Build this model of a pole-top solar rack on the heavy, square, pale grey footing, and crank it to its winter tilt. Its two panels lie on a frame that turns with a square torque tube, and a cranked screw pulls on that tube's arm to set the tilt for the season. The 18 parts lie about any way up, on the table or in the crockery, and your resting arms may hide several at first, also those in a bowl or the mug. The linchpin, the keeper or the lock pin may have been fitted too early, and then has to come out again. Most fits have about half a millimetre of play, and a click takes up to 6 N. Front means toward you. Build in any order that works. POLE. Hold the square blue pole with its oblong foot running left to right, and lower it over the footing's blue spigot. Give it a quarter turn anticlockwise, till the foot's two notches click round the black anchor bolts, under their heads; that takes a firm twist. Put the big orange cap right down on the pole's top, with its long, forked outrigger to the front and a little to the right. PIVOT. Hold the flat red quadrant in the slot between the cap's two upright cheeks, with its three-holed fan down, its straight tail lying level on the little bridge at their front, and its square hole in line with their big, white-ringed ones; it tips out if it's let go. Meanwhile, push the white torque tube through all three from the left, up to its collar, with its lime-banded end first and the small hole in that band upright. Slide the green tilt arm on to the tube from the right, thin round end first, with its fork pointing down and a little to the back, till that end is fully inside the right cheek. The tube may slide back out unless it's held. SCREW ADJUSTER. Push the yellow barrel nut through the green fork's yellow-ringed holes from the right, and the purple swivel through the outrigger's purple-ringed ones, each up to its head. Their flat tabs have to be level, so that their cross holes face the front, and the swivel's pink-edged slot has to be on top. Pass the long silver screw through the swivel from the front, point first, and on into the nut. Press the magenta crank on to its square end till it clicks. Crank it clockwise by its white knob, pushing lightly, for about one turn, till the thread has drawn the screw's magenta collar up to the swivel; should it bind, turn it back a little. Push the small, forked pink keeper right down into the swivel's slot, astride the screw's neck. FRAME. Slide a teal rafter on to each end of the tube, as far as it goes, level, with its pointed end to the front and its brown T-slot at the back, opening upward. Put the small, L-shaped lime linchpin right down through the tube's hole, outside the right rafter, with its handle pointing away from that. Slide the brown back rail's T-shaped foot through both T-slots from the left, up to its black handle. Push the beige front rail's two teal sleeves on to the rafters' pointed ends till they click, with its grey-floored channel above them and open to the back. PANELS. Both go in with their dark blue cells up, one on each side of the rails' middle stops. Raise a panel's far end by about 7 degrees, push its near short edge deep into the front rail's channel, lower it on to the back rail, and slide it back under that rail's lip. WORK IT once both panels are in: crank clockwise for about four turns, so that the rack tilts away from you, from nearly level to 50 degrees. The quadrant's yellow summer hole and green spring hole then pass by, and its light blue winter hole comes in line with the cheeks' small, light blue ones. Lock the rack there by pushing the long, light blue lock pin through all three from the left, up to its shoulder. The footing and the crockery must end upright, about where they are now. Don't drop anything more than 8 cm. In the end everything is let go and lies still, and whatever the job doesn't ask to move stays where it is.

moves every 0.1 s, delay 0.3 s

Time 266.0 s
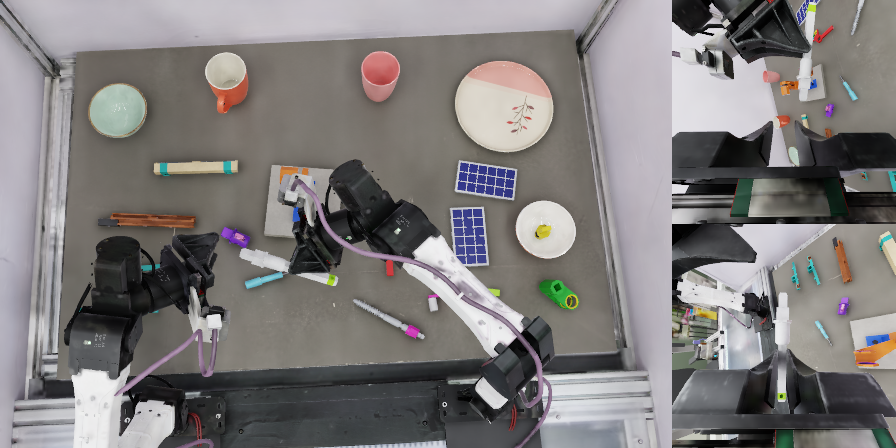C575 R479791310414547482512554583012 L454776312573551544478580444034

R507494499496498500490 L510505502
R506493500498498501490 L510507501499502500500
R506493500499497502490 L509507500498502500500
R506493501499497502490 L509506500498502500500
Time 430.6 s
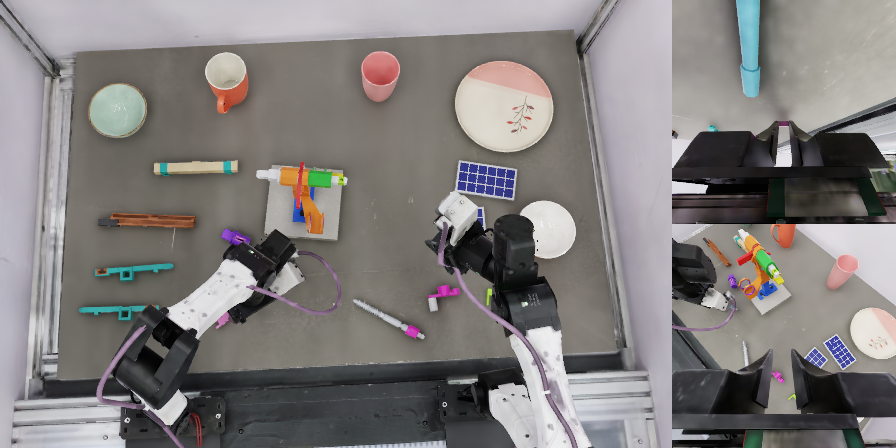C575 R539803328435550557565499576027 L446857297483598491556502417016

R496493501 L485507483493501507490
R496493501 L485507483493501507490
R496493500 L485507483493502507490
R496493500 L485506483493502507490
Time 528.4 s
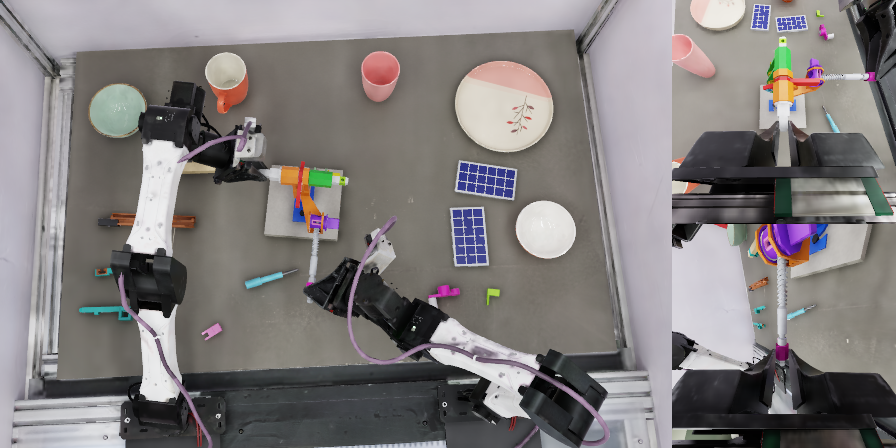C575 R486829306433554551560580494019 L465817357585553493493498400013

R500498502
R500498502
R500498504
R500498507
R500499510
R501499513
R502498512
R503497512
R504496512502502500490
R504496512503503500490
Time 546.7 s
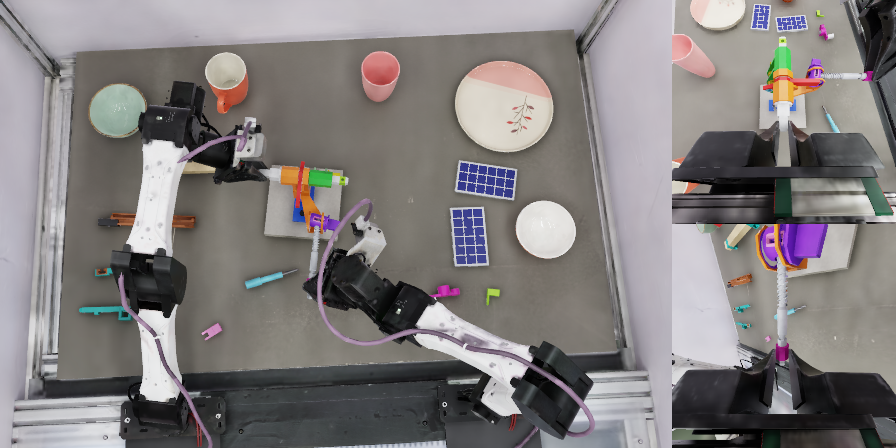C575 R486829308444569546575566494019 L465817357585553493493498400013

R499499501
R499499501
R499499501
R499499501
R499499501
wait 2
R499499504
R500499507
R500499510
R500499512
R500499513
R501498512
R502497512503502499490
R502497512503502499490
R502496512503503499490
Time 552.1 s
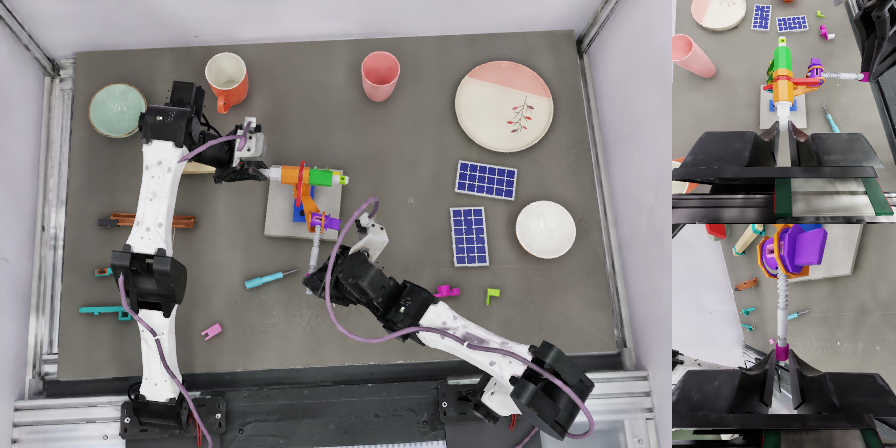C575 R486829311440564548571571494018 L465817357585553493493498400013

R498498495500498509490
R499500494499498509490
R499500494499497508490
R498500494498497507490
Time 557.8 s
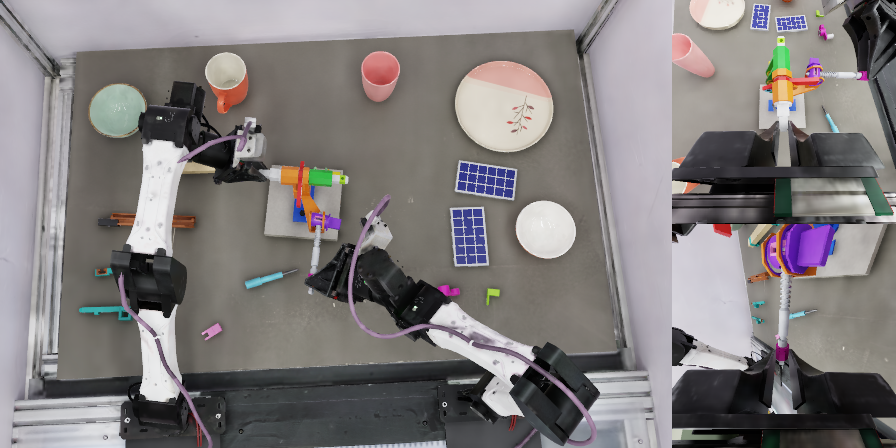C575 R487829311428556542561579500019 L465817357584553493493498400013

R502500503498506492490
R502499502498505492490
R502499501498505492490
R502499499498505493490
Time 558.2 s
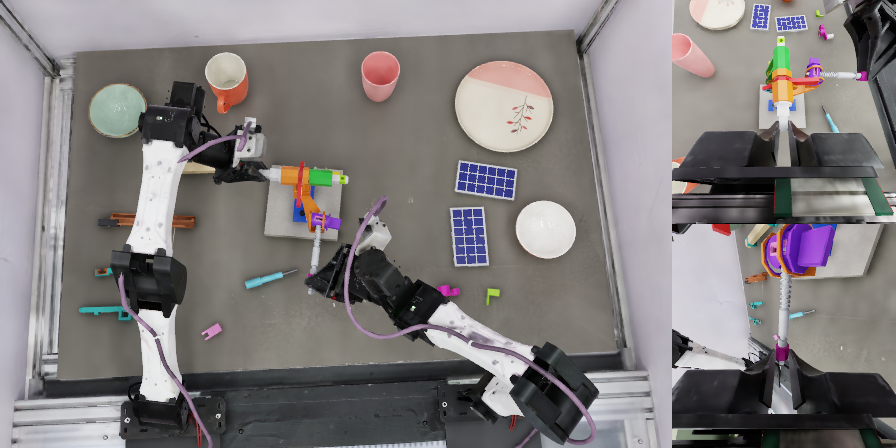C575 R487829311431558543564577500019 L465817357584553493493498400013

R502499498497505493490
R502498497497505493490
R502498496496505492490
R502498495496504492490
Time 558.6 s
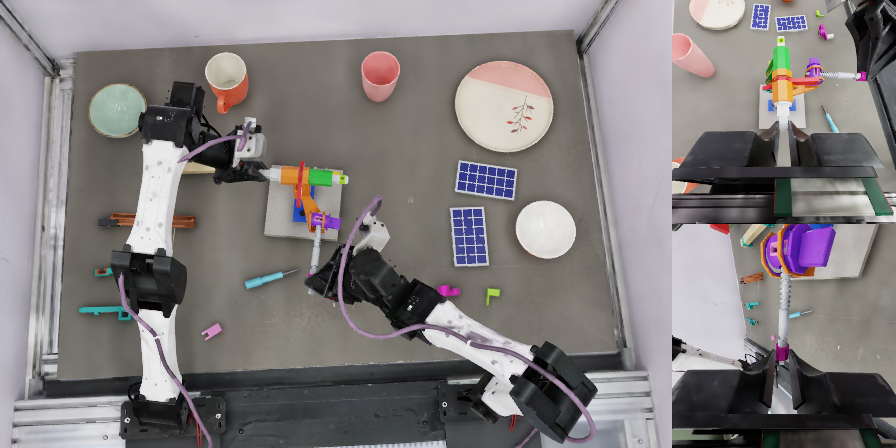C575 R487830311434560544568574501019 L465817357584553493493498400013

R500497494496504493490
R499496493497503494490
R499496493497503495490
R499496493496502497490
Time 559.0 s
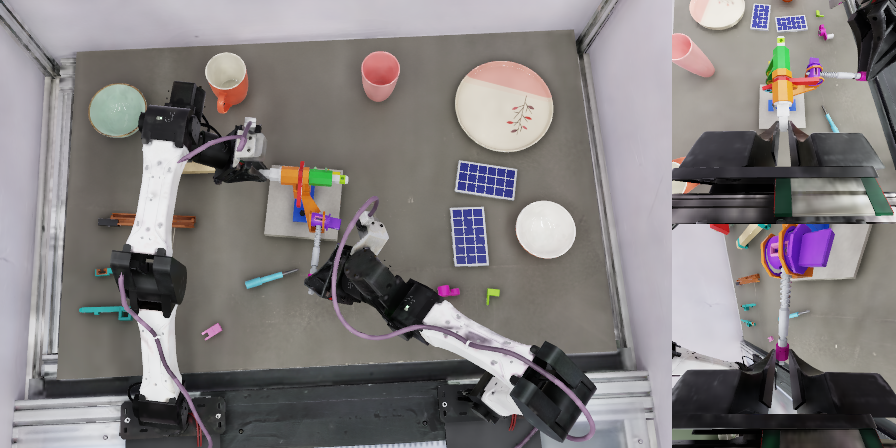C575 R487830311437563545571570500019 L465817357584553493493498400013

R499496494496502498490
R499496493496502498490
R499496493496502498490
R499496493496502498490
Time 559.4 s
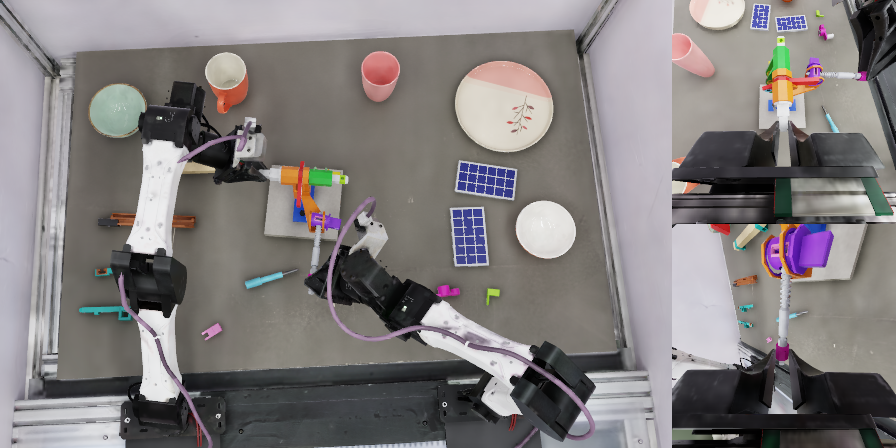C575 R487830311439564546572569500019 L465817357584553493493498400013

R500497494496502498490
R500498495497502499490
R500499496497501500490
R500500496
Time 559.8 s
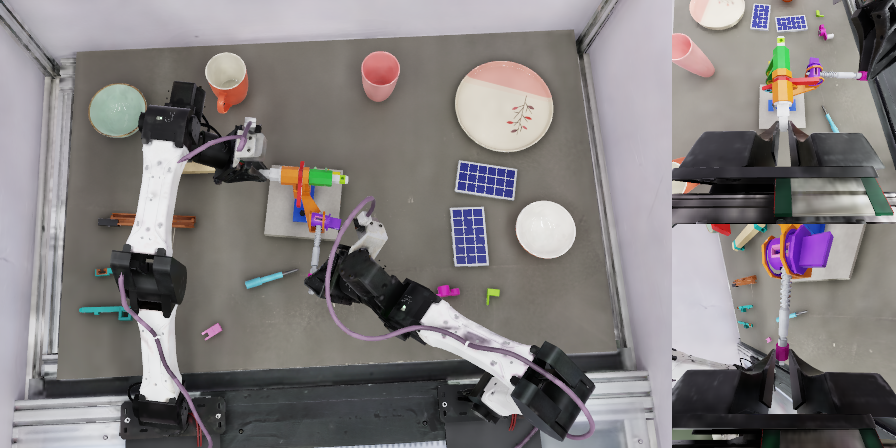C575 R487829311441566547574568499019 L465817357584553493493498400013

R500501496
R500501496
R500502496
R500502496
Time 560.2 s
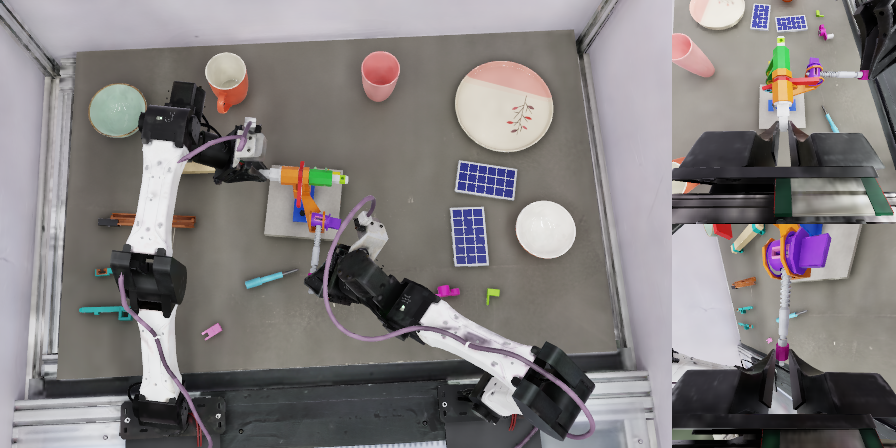C575 R487828311442566547574567497019 L465817357584553493493498400013

R500502496
R500502496
R501502496
R502502497499498499490
R503503498499497498490
R503502498499496497490
R503502498499495497490
R503501499499495497490
R502501501499495497490
R502501501500495497490
R501502500500495497490
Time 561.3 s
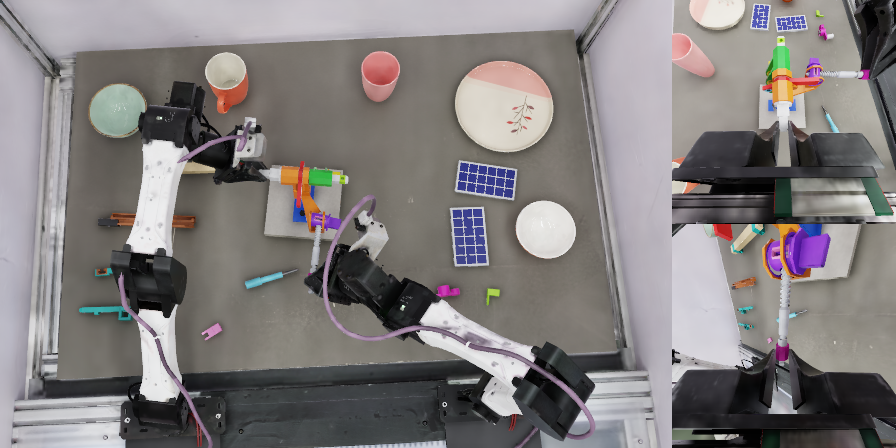C575 R487828311442567547574567496019 L465817357584553493493498400013

R501503500501495497490
R500503500501495497490
R501503500501495497490
R501503500501495497490
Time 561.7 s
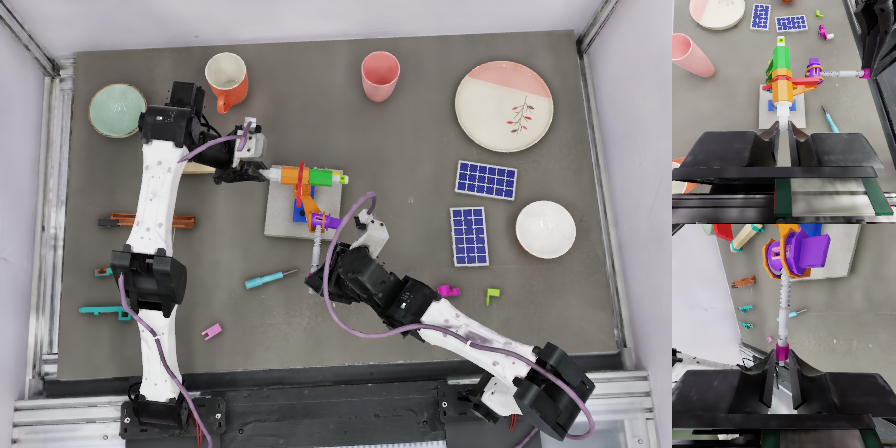C575 R487827311442567545574567495019 L465817357584553493493498400013

R501503500501496498490
R500503501501496498490
R500503501502497498490
R500503500
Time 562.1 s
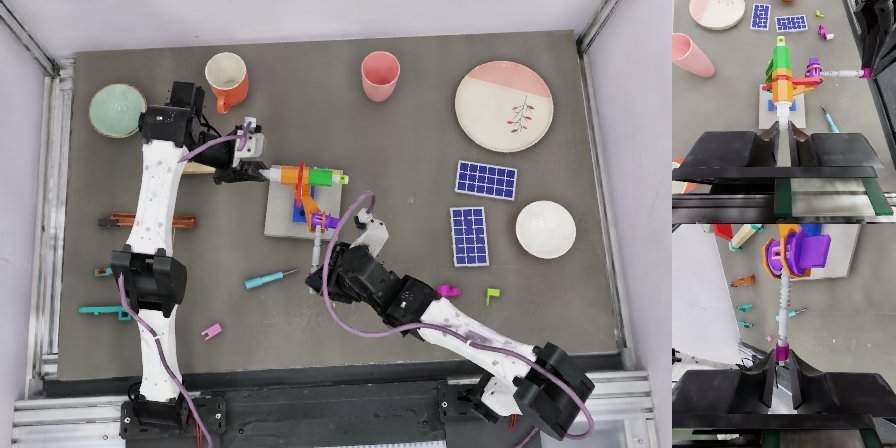C575 R487827311442568544575566496019 L465817357584553493493497400013

R500502501
R500502501
hold
hold
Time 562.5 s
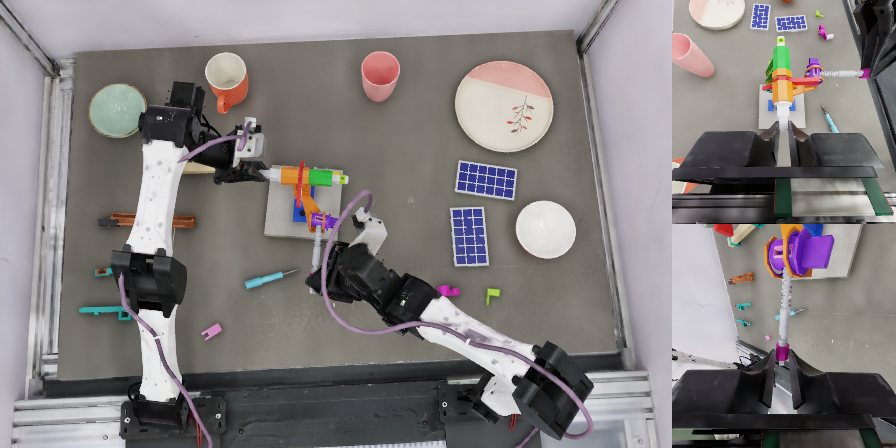C575 R488828311441568543576566499019 L465817357584553493493497400013

R500501504
R500502506
R500502509
R500502512
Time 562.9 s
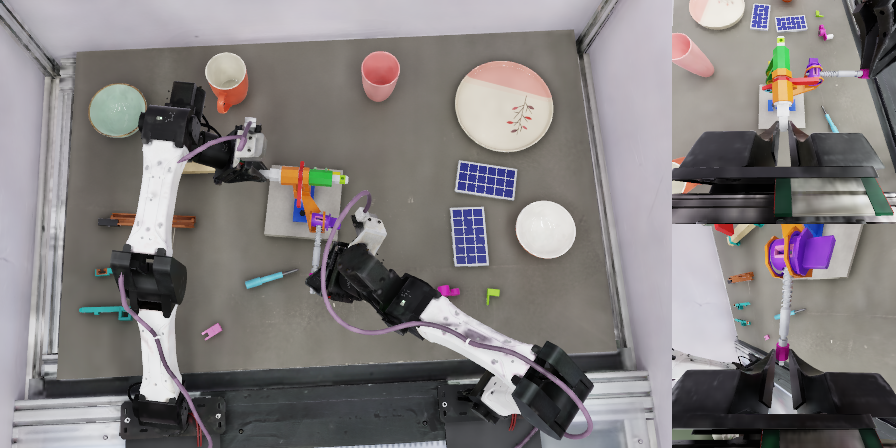C575 R488828310441569543576565500019 L465817357584553493493497400013

R500502513
R500502513500503501490
R501501513500505501490
R501500513501505501490
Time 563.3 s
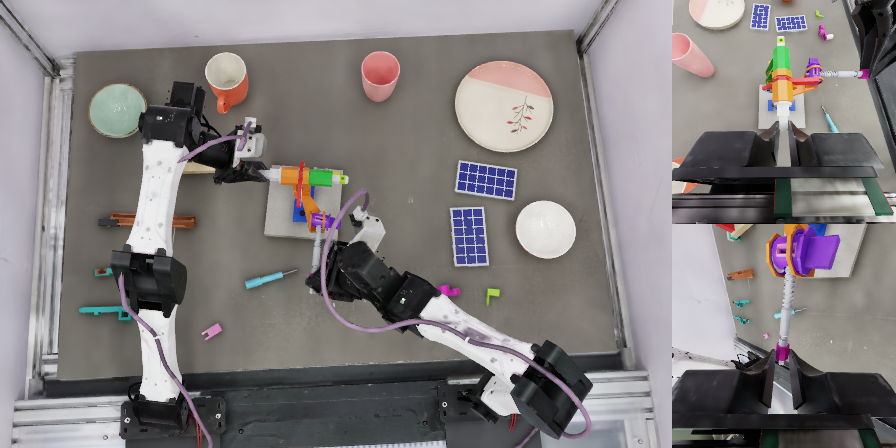C575 R487828310440569541576565502020 L465817357584553493493497400013

R501500513501506501490
R501500513501506501490
R501500513501506501490
R501500512501506501490
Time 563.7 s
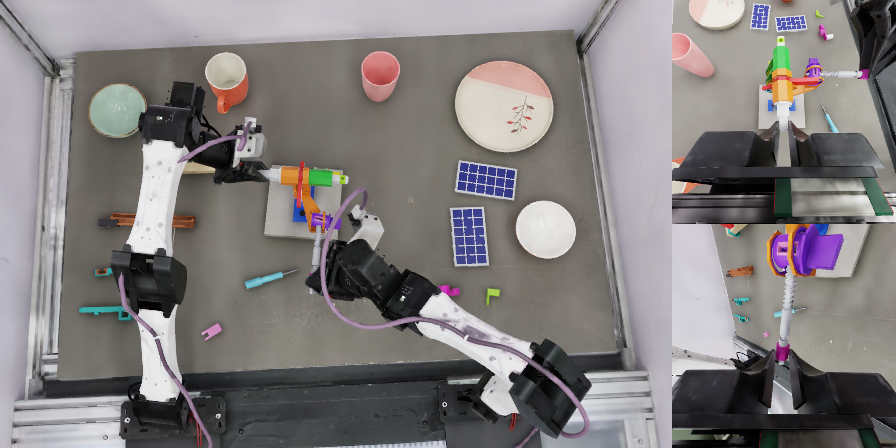C575 R487828310439569539576565503020 L465817357584553493493497400013

R501499512501506501490
R501498512501506501490
R501498512501506501490
R501497512501506502490
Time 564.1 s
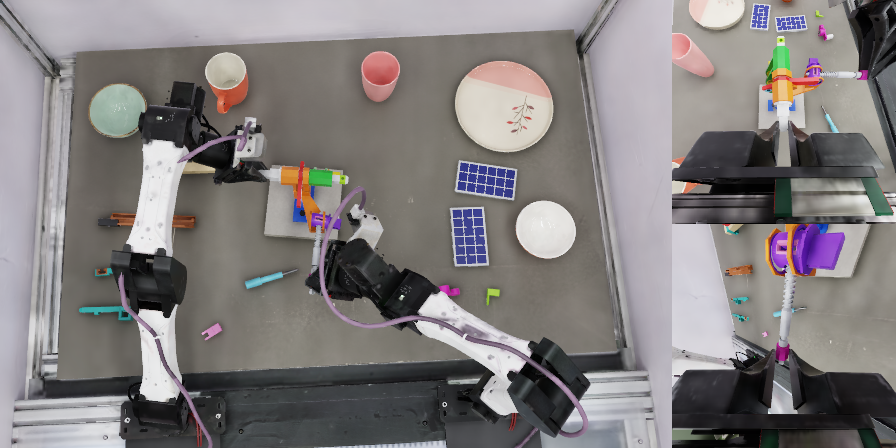C575 R487829310439570539576565503020 L465817357584553493493497400013

R502496512502506502490
R502496512502507502490
R501496512502507502490
R502496512502507502490
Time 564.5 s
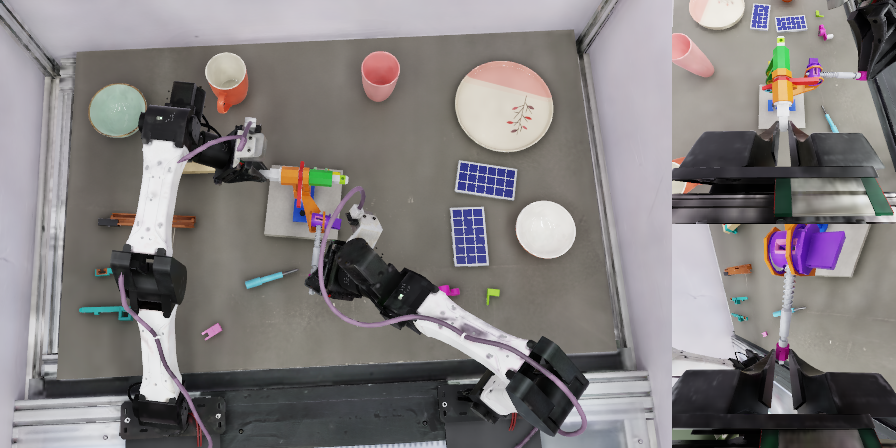C575 R487829310439570538576565503019 L465817357584553493493497400013

R500495511502507504490
R499493511502506506490
R499493510502506507490
R499493509503506508490
R499494508503506509490
R499494507503506510490
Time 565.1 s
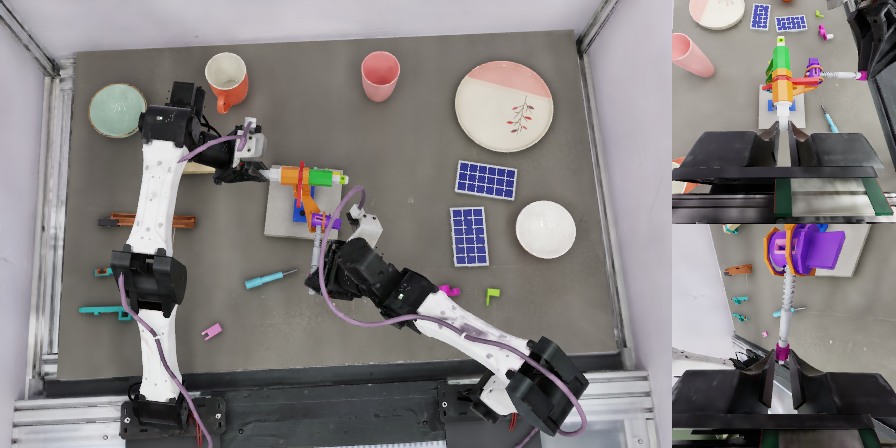C575 R487829310439570538576565502019 L465817357584553493493497400013

R500493504503505510490
R500492502502504510490
R500492501501504510490
R500491500500504510490
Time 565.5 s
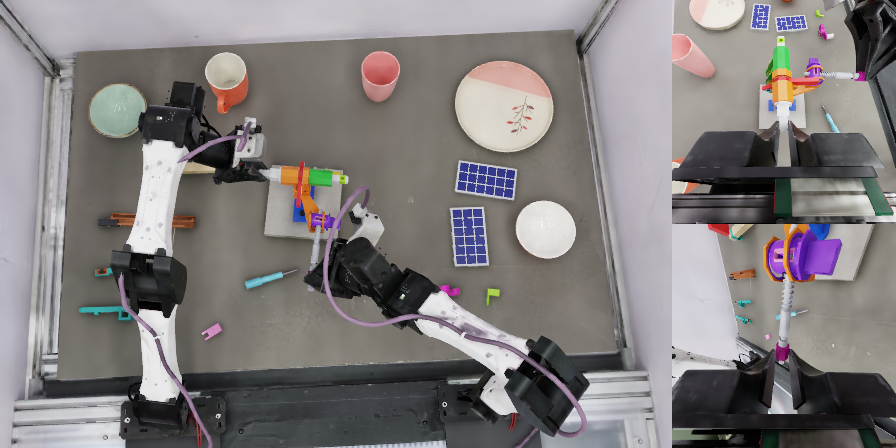C575 R487830312437567540573568502019 L465817357584553493493498400013

R500491500500504510490
R500491499500504510490
R500491498500504510490
R501491498500504510490
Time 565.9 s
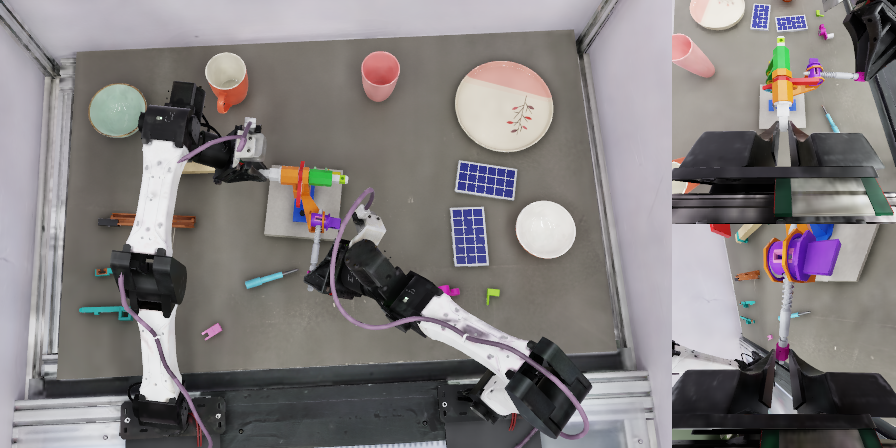C575 R486830312434563541570572502019 L465817357584553493493498400013

R501491497500504510490
R501491497499503510490
R501491496499503510490
R501491495499503510490
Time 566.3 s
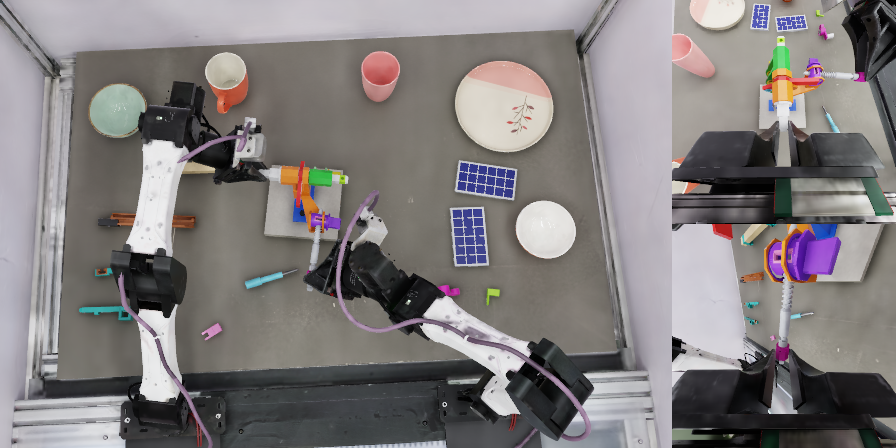C575 R486830312432560542567574502019 L465817357584553493493498400013

R501491495499503510490
R501491494499503510490
R501491494499502510490
R501491493498502510490
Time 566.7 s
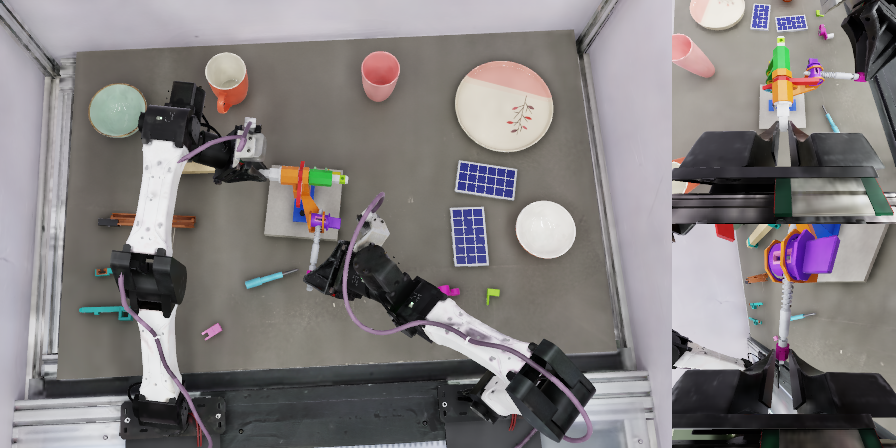C575 R486829312429556543563578502019 L465817357584553493493498400013

R500491493498502510490
R500491492498502510490
R500491492498501510490
R500490491498501510490
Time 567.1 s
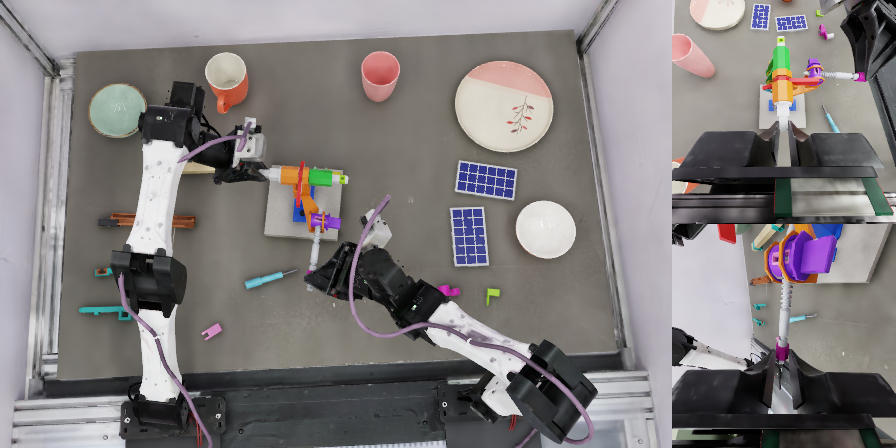C575 R486829312427553544560580502019 L465817357584553493493498400013

R500490490498501510490
R500490490498501510490
R501492489497500510490
R501494488497500509490
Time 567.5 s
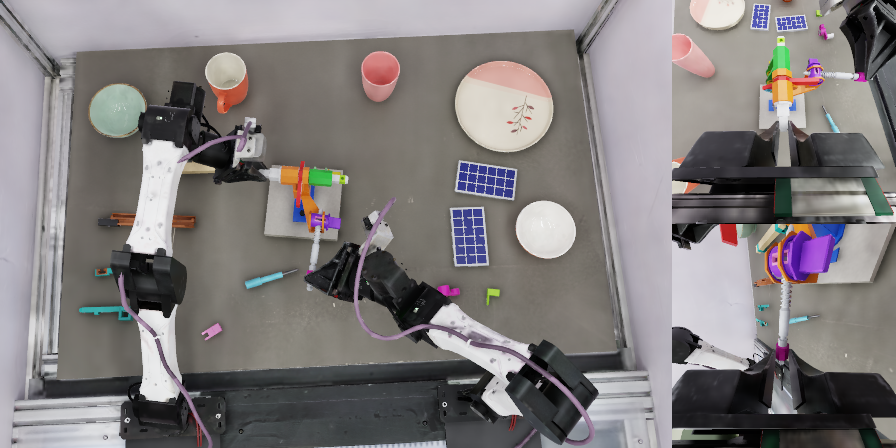C575 R486829312426550545556583502019 L465817357584553493493498400013

R501494488497499507490
R501495488497499506490
R501495488496499505490
R501495488496499505490
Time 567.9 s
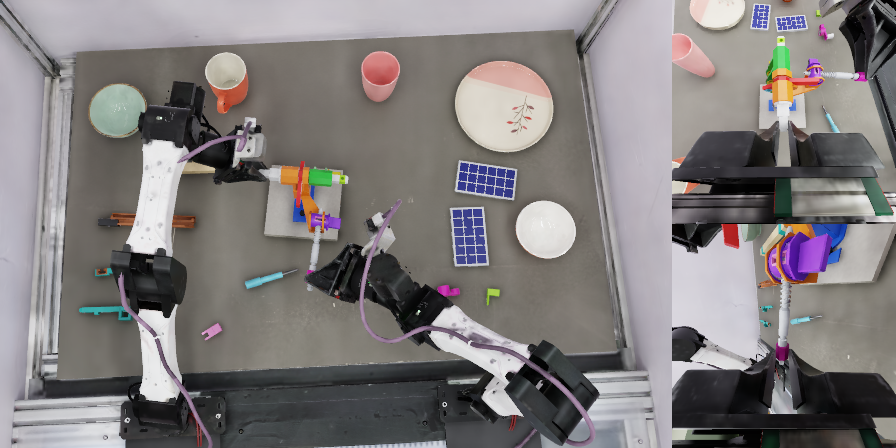C575 R486829312424546546553585502019 L465817357584553493493498400013

R501494488496499505490
R501495488496499505490
R500496489497499504490
R498497490498498503490
